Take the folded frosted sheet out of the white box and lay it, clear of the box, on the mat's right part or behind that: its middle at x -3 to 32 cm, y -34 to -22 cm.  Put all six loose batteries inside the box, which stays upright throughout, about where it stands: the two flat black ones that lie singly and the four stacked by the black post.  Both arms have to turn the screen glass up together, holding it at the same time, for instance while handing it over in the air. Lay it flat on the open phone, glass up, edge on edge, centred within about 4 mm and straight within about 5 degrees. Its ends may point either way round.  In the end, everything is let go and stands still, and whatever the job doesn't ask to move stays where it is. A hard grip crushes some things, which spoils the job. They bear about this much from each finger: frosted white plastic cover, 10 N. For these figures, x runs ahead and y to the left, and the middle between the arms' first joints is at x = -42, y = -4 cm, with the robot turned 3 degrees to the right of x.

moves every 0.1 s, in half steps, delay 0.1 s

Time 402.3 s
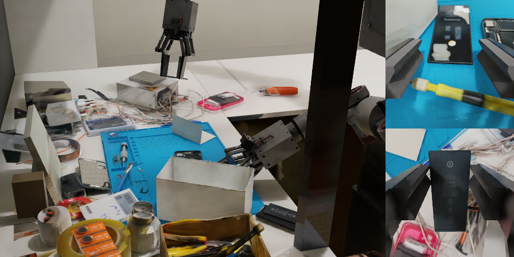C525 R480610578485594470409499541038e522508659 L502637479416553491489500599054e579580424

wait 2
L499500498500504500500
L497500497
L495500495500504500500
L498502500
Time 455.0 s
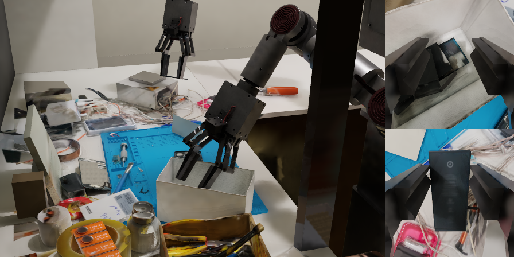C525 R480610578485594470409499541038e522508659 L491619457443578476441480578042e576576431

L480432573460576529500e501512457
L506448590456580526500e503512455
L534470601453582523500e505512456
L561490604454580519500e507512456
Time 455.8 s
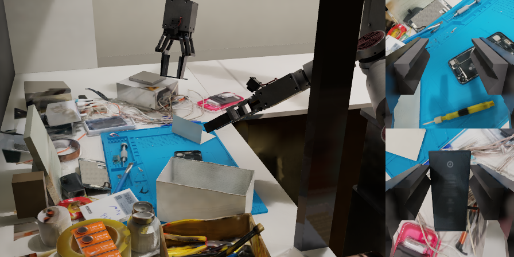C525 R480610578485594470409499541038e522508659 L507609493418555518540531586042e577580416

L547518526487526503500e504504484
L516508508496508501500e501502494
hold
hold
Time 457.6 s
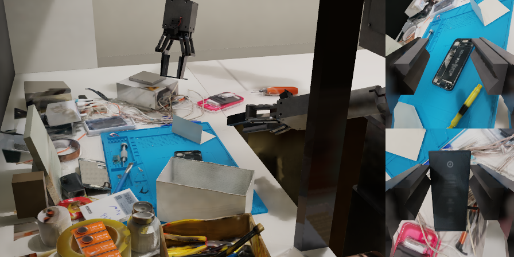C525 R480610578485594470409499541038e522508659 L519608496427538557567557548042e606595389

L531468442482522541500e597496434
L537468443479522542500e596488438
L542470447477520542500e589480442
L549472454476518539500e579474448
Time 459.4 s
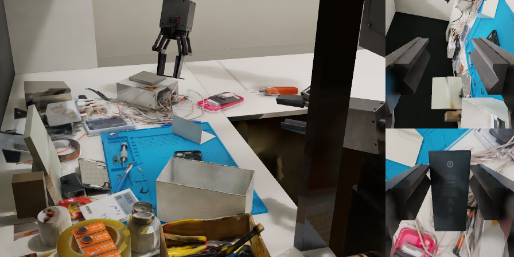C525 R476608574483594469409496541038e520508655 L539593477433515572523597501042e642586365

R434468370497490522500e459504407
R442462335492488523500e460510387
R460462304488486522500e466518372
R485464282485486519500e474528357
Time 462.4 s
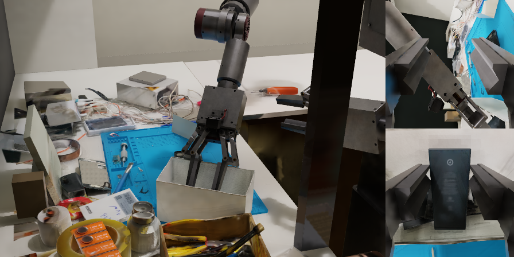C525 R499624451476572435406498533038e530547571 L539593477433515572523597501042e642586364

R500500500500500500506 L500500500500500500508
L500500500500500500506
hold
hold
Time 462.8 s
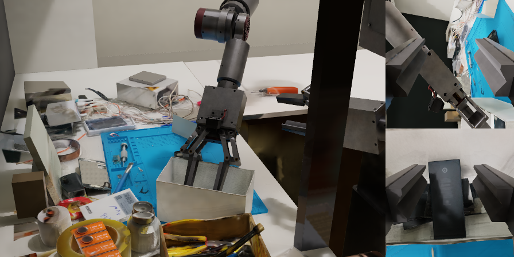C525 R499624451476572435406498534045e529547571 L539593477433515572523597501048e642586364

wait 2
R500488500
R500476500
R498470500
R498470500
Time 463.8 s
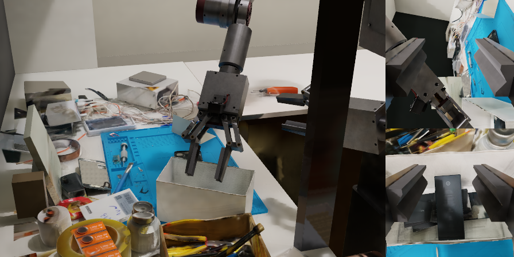C525 R500615450476572435405498533045e528542572 L539593477433515572523597501048e642586364

R498484500500500500474
R500484500500500500474
R500482500500500500483
R500484500
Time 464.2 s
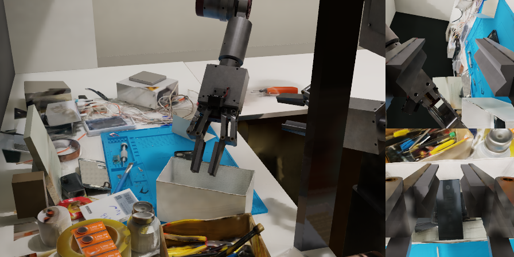C525 R500612450476572435405498533020e527540572 L539593477433515572523597501048e642586364

R498484500
R498486500
R500488500e500506502
R500490500e500506502
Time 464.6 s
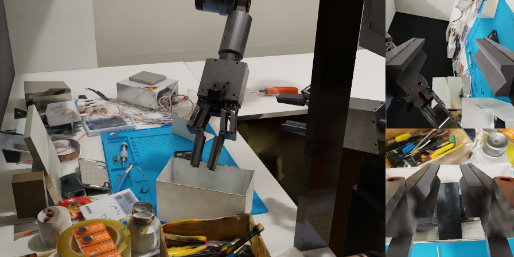C525 R500607450476571434405498533019e527539572 L539593477433515572523597501048e642586364

R498494501
R500492502
R500492500
R498494500
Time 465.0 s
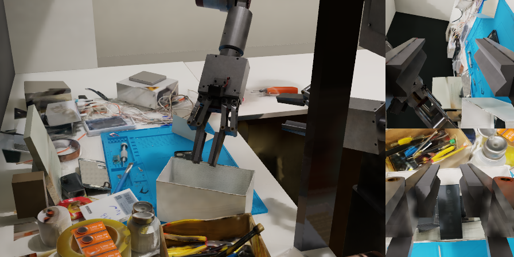C525 R500607450476572435405498533019e527539572 L539593477433515572523597501048e642586364

R500494500
R500494500
R500494500
R500494500
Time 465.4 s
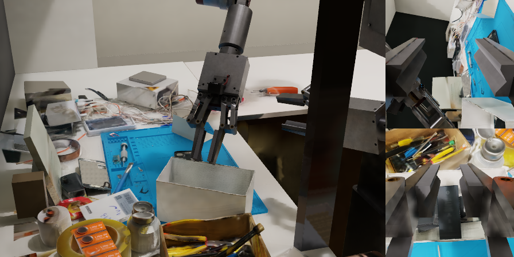C525 R500606450476572435405498533019e527539572 L539593477433515572523597501048e642586364

R500494500
R500494500
R500494500
R498494500
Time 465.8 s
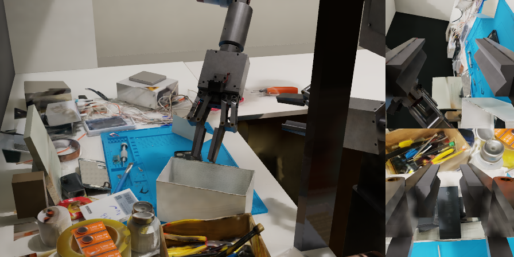C525 R500605450476572435405497532019e527538572 L539593477433515572523597501048e642586364

R498496500
R500496500 Le493494494
R500494500 Le493494494
R500496500
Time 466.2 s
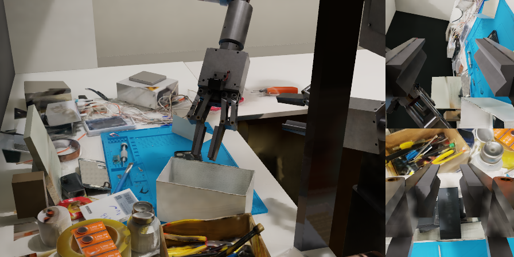C525 R500604450476572435406498533019e527538572 L539593477432515572523597501048e641586364

hold
hold
hold
hold
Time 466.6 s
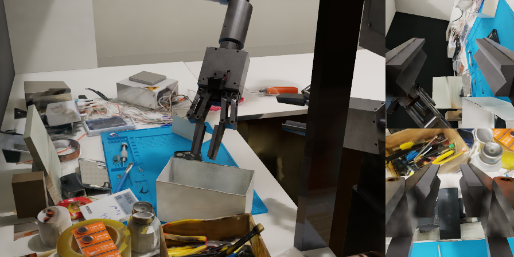C525 R500603450476572435405498533019e527537572 L539593477432515572523597501048e641586364

hold
R493502502e498502501
R471504507496508499500e494506509
R445508515491518496500e485512519
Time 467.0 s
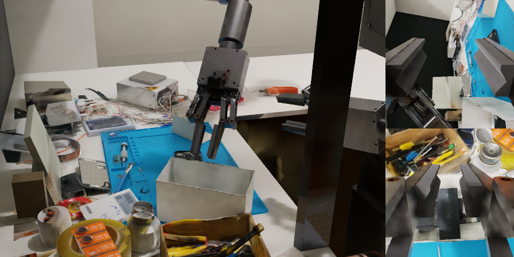C525 R498603451475571434406499535019e526538574 L539593477433515572523597501048e641586364

R419514525487524495500e478520530
R398520536484528496500e474526539
R383526547481532495500e472532547
R375530561477536492500e470536554
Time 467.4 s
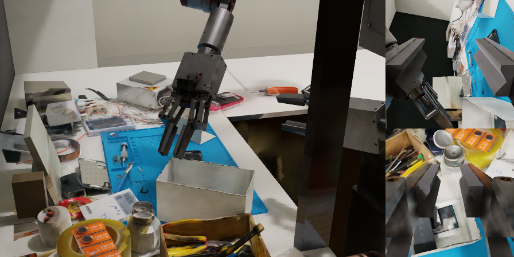C525 R478606457464564432416509553019e521543581 L539593477433515572523597501048e641586364

R372532575475536492500e470538563
R375536586475534494500e472538569
R383538596475532494500e475538574
R393540605475530494500e481538578
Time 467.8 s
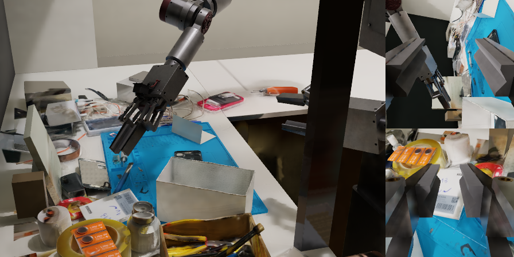C525 R453612473450553431433527569019e516550594 L539593477433515572523597501048e641586364

R406542610473526491500e484536581
R423544611475520492500e490534580
R440542609478518490500e495530579
R455542604480514491500e497524576
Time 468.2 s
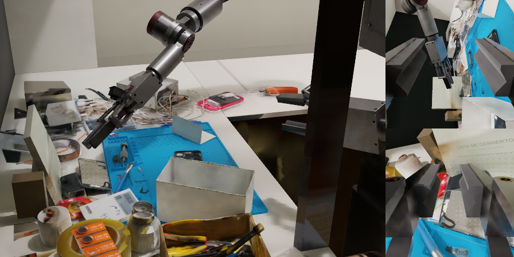C525 R437619494442543431448546572019e513556609 L539593477433515572523597501048e641586364

R469540597482510491500e501520570
R482538588484508490500e502516565
R491534576488504491500e503510554
R499528562490502491500e503506544
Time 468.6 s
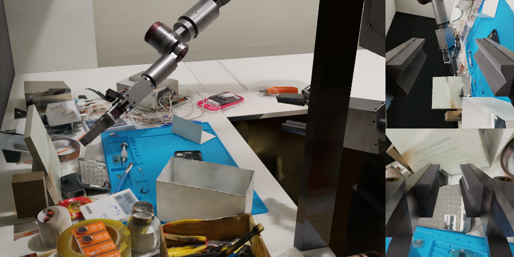C525 R433625509441538429455557568019e513560621 L539593477433515572523597501048e641586364

R501518546495502495500e504506534
R501512527e505506522
R499508512e502504509
R499504504
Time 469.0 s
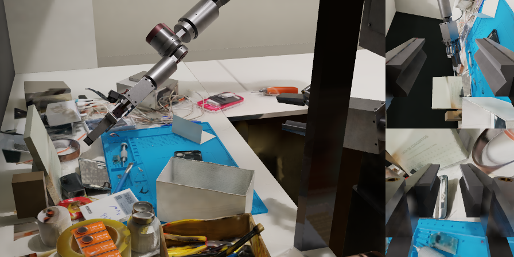C525 R433629517441538428458561567019e514561627 L539593477433515572523597501048e641586364

hold
hold
hold
R500504494498500500500e500502492
R497516479e502506468
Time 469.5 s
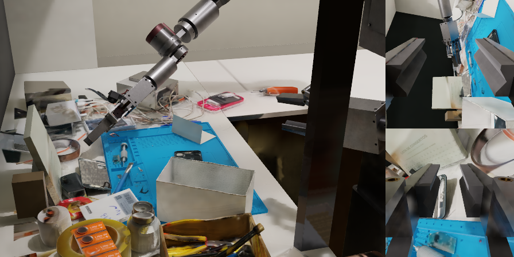C525 R432629518441538428458561567019e514561625 L539593477433515572523597501048e641586364

R492526465e502508443
R499524448e505508429
R501518447e507506432
R501510461e508504452
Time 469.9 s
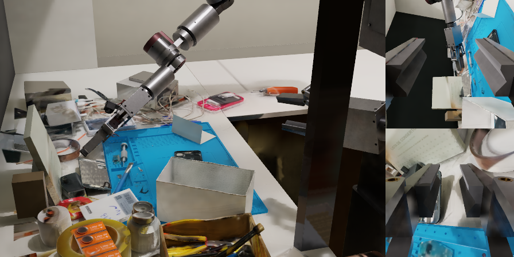C525 R430634512441538429459562567019e514562617 L539593477433515572523597501048e641586364

R505502479e503502480
R504500493
hold
hold
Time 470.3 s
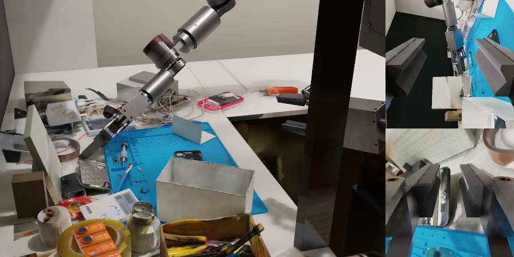C525 R431635508441538428458561567019e515563612 L539593477433515572523597501048e641586364

hold
R500500498
R499502498
R499504496
R499502496
R499502496
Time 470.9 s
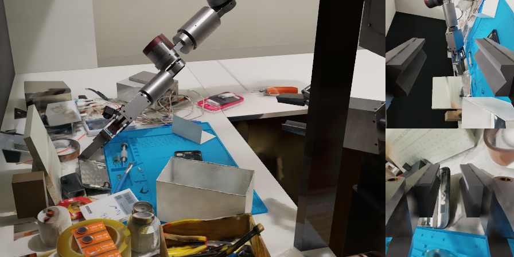C525 R430635507441538428458561567019e515562611 L539593477433515572523597501048e641586364

R500500500
R500500500
hold
hold
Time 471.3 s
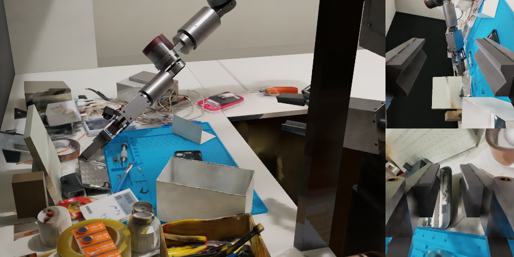C525 R430635507441537428458562567019e515562610 L539593477433515572523597501048e641586364

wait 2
R500500498
R501500496
R501500494
R501500494
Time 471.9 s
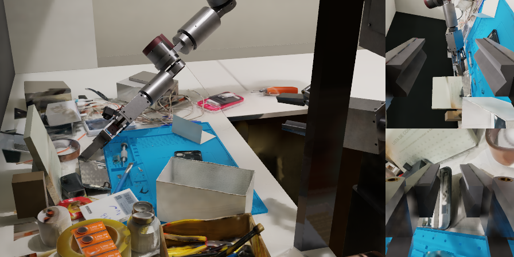C525 R430635507441537428458562567019e515562610 L539593477433515572523597501049e641586364

R501500494
R501500494
R501500494
R501498494
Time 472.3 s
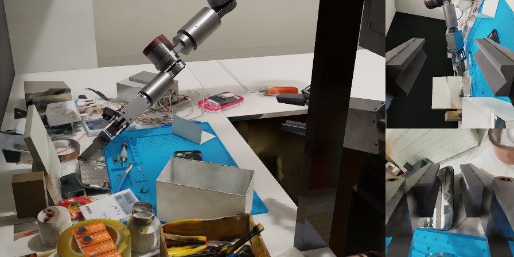C525 R430635506441537428458562567019e516562609 L539593477433515572523597501049e641586364

R501498494
R501500494
R501500496
hold
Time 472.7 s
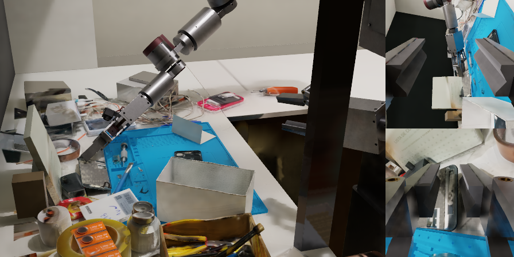C525 R431635505441537428458562566019e516562608 L539593477433515572523597501049e641586364

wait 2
R500500500500500500492
R498500501500500500492
R500492500490498489491
R500484500482496481492
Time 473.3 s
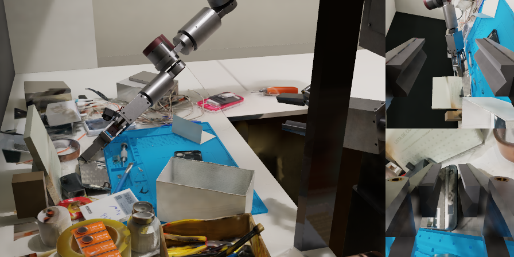C525 R431635505443537427461566564015e515561607 L539593477433515572523597501049e641586364

R500476498480492481485
R501472496477492478487
R504462499477492476490
R510456500477492476492
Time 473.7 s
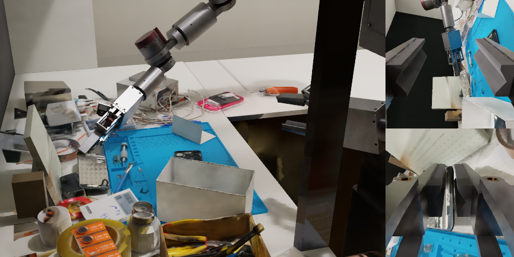C525 R431630505451534420471581551008e514558605 L539593477433515572523597501049e641586364

R510438509486494488493
R513428514498498500495
R515418524
R515416533
